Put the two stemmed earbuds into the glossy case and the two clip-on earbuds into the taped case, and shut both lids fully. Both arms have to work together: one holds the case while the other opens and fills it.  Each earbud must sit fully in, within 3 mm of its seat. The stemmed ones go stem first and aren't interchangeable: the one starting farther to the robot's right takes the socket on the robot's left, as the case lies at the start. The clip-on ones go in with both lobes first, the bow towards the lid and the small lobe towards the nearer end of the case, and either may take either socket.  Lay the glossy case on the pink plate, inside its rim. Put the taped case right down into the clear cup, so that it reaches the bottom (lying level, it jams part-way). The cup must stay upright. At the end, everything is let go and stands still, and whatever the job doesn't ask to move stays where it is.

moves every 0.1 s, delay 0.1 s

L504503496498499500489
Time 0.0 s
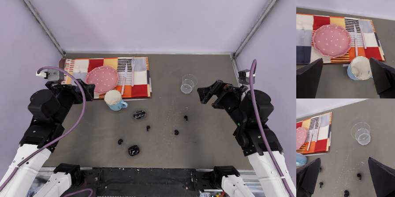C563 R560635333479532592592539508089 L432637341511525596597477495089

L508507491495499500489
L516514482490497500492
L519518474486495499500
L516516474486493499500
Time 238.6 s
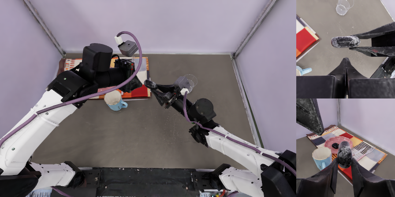C563 R505633336425485564565498576025 L494623334569554549571465439000

hold
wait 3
R502503505498501498490 L493503500500498502540
R504504510496501496490 L486505500501497503540
R507508520492502493490 L472509500502493506540
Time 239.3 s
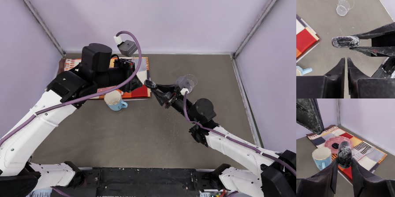C563 R506633336425485564565498576025 L493623334568554550571465439022

R509510527489502490490 L461509499503490508540
R507509529489501489490 L458508499504490509538
R507516529486500487490 L455509500504490510524
R506526527483499485490 L453514499503490512500
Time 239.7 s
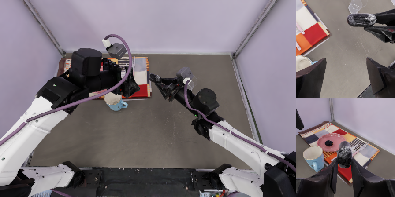C563 R510632344427492568569499573025 L483625335561555558579470446077

R507529527482499484490 L451519499502489513500
R505525519485499487490 L463517497501492512500
R507525517485499487490 L463516497501492512500
R509525517485499486490 L461515497501492512500
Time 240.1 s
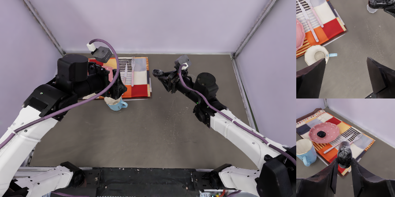C563 R513635352429507570570500571025 L471628335550557566586477454079

R512523522484499485490 L452518498501490513500
R509520517486499488490 L461515498501492511500
R512522515485499488490 L462514497501493511500
R514526514483499487490 L462515497501493512500
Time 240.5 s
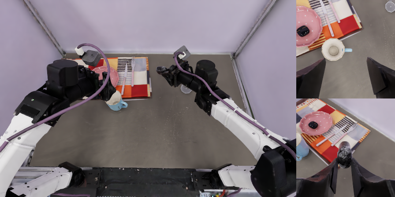C563 R517638359432522570572500570025 L459631336538558572592486463079

R516524517483499486490 L458516498501492512500
R523525520480500484490 L463513498501492511500
R527529518477500481490 L470510499501494510500
R532532515475501480490 L482506500501497508500
